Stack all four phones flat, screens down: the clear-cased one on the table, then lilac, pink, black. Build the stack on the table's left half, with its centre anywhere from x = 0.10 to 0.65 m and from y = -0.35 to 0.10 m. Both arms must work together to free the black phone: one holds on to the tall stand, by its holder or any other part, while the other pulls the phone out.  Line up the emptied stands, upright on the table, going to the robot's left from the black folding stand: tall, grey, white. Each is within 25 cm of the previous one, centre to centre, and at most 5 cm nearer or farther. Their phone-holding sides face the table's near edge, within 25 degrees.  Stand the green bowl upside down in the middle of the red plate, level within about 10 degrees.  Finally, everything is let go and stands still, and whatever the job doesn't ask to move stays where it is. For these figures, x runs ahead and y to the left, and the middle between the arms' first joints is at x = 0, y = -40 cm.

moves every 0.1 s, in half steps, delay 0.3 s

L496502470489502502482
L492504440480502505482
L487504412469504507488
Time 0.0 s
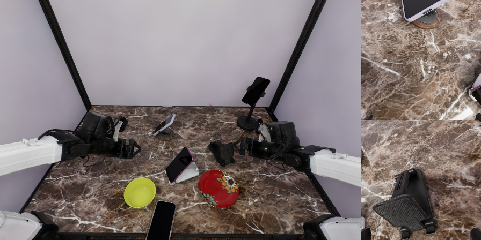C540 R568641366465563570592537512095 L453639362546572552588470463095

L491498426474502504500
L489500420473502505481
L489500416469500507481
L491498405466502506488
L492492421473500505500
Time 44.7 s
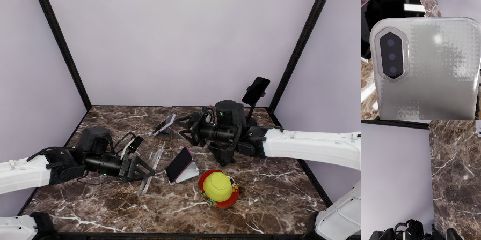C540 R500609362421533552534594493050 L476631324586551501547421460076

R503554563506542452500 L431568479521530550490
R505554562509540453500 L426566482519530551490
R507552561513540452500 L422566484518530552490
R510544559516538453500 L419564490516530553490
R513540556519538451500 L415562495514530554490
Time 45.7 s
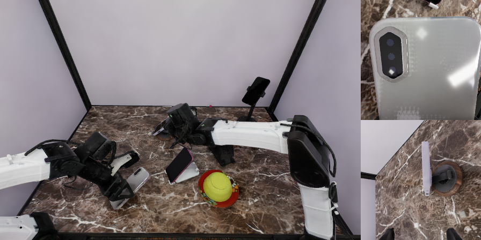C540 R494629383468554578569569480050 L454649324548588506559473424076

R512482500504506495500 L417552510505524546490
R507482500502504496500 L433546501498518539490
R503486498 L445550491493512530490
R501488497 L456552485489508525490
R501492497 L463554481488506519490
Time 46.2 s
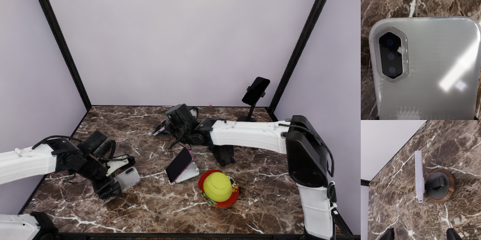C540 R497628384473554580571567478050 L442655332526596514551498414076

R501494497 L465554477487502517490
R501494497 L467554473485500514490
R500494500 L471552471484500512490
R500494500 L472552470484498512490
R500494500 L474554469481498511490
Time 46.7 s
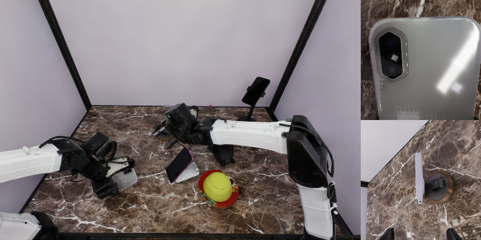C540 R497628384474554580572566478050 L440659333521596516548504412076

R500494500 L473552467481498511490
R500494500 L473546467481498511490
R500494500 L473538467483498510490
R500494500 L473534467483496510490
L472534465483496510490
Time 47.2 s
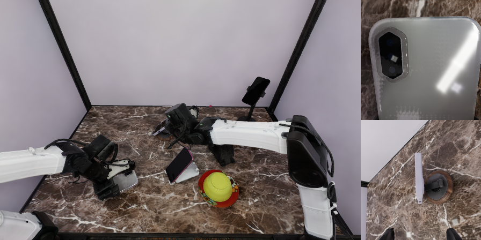C540 R497628384474554580571566478050 L440662334521597515547504412076

L471536464481496511490
L474532464483496510490
L483520475486498508490
L490508483490498503490
L495502491
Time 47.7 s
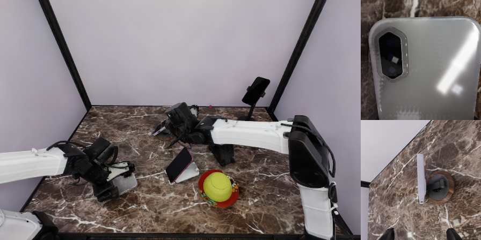C540 R497627384474553580571567479050 L438666331518598511547502412076

L499500494
L501498495
L503498498
L504498500
L504498500
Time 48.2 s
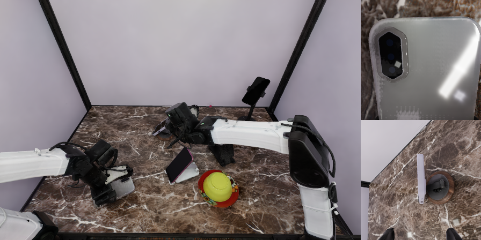C540 R497627384474553580571567479050 L436666330516598508548500412076

L505498501
L505498501
L504498502
L504498502
L504498502
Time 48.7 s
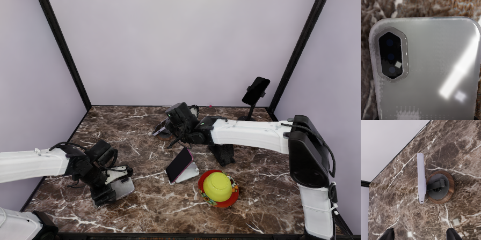C540 R497627384474554580571567479050 L436666329516598508548499412076

L502498503
R493518523502498499500 L502498503503500501520
R485534549 L502498503503502501520
R479544562502496499500 L502498503503500501519
R474560581501496497500 L502498503
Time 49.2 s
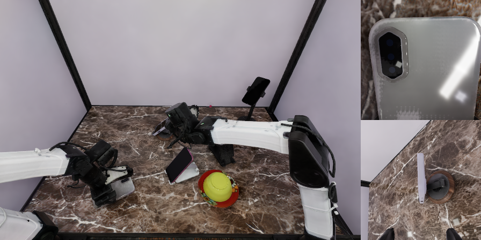C540 R496626384473553580571567479050 L436667329516598507548499413076

R473570584501494497500 L500498504
R475556567501494497500 L500498504
R475546555 L497468502
R475538548 L491442501
R473534549 L486426497
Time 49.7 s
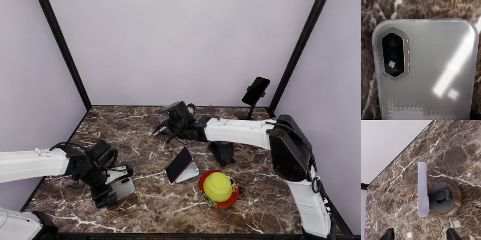C540 R494634396472553580572567481050 L436667329516598508549499413094

R483534538 L484444489
R492534526 L475462478492502507500
R497528514 L472474473489502509500
R495520510 L474470476492502507500
R495520510 L477468481496502505500
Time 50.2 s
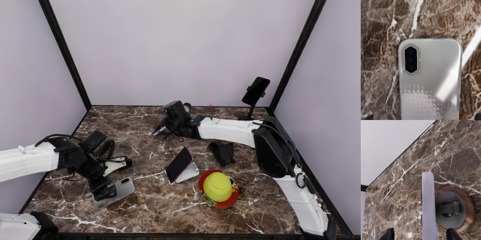C540 R491638402471552580572567482050 L437655331519598511549501413094

R495520510 L481472484496502505500
R496520509 L481480484494502506500
R500516507 L482482485494504506500
R500508504 L482484485496504505500
L483482487
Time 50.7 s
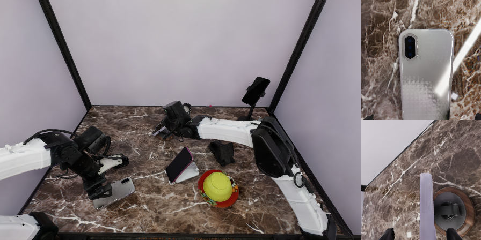C540 R490640403471553580572567482050 L436649330518598510549500413094

R498492501 L484484489
R500496500 L485490490
L488496491
L488498491
L490498492
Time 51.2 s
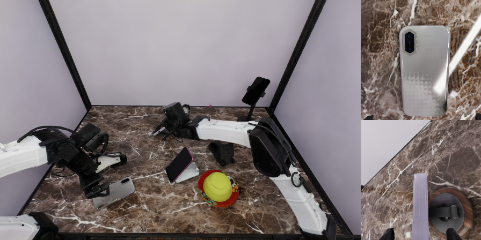C540 R490640403471553580572567482050 L435647329517598510549500413094

L491498494
L492498495
L493500497
L497500499
hold
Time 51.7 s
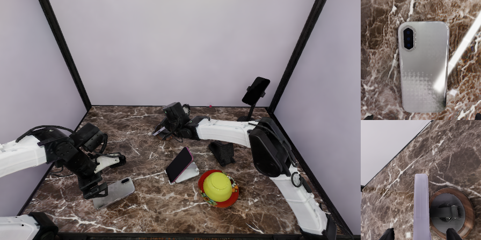C540 R490640403471553580572567482050 L434647328516598509548500412094

hold
hold
R502500499500500500460
R501500497500500500460
R501500497500500500465
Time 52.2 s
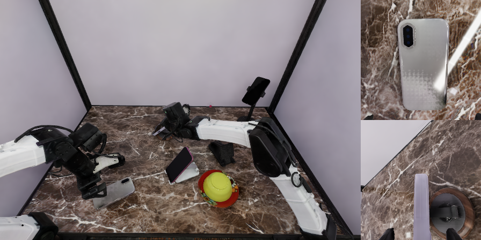C540 R490640403471553580572567482042 L433646328516598509548500412094

R501500497500500500487
R499500498500500500487
R500500500500500500487
R508480498 L508490502492486491500
R516460495 L515480502483474484500
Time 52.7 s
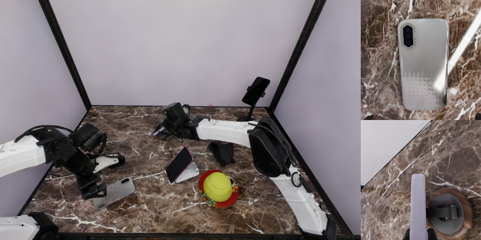C540 R490640403471553580572567482013 L434646328517598509549499413094

R515432491502498499490 L525468506477464477500
R513404487502496496490 L528466504471460471500
R508380479508488490490 L532466502468460470500
R500358472513482487490 L532466499468460470500
R492358475516482492490 L530472496473468474500
R491348466522478489490 L532468499473468474500
R484346451525472487490 L533464504470466474500
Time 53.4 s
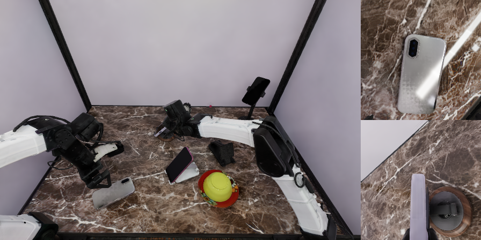C540 R492635401472557577579560485013 L438639332531595503565481427094

R482366455523476491490 L526472505475472478500
R485382464520480498490 L521482499481480484500
R490390460521478492490 L524478502477476481500
R496394451524472481490 L531464512473470474500
R498392436526468473490 L540448527469462468500
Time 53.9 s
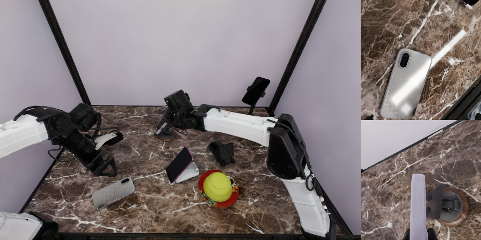C540 R491622395467554577585553499013 L441634334540591500572468439094

R498384424528464469490 L543442532467460464500
R498388424530462468490 L546440533464460463500
R504398430530464465490 L547438535463460462500
R510416435528466462490 L546436538462460460500
R512430439527468460490 L548432541462460460500
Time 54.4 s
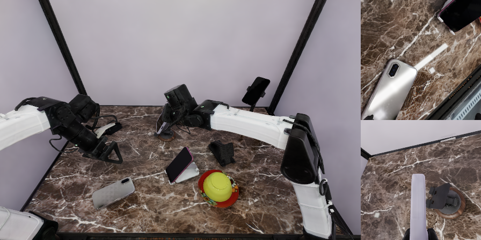C540 R490612385462552576591537520013 L446626341554584498576450459094

R513440441526470458490 L548430545462462460500
R514442442526470458490 L552428551464462459500
R515444458524480469490 L539446537470472466500
R517446462525480471490 L528466523478482476500
R518450461525480468490 L517482509486492485500
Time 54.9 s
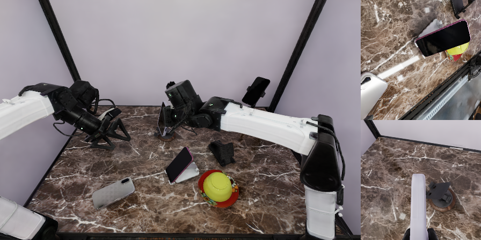C540 R490605374458554573589510544013 L454614350569572499571431487094

R520452455527476463490 L512488504491496489500
R518452452527474460490 L510490505494498490500
R518454452529474459490 L509492504497498490500
R521458457529474459490 L508494505498498492500
R520464460528474457490 L505496504
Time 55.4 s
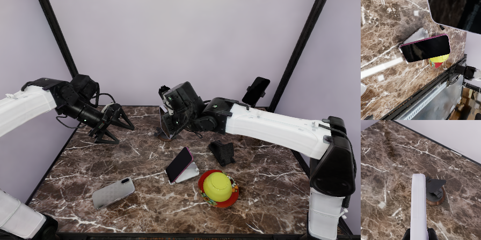C540 R492604367459556572580485558013 L456611353574567499567426498094

R520466464528474457490
R517470466530474456490
R517472466529474455490
R515474467529474455490 L499504498
R516474469527474456490 L499504498
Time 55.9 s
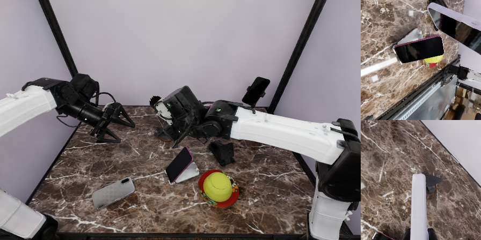C540 R493605359461559571557456569013 L457609353577564499564423499094

R516476472528474457490 L498504497
R514478473528474457490 L499504498
R512482474528474457490 L499504498
R511480475528474457490 L499504498
R507482477530474456490 L499504498
